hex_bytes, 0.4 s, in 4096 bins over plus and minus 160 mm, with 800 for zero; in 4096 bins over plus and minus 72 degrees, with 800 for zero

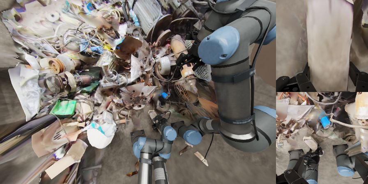R 312 476 166, 2 89 -46, 100 0 4, 88. L 257 861 -211, 2 100 1, 86 -2 51, 66. Camera 913, 9 99 8, 100 -9 0

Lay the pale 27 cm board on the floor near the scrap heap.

8008008008008008000007FE7FB8A0800800800B64
